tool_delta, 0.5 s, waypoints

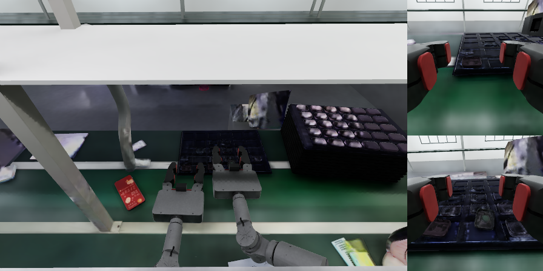R 118 705 656, -1 22 98, 100 2 0, 106. L -84 732 576, 4 24 97, 100 4 -5, 106. Base. Camera 1529, 0 68 74, 100 1 0

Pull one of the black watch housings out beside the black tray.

R487512463495500502500 L499500500500500500499 B499500500
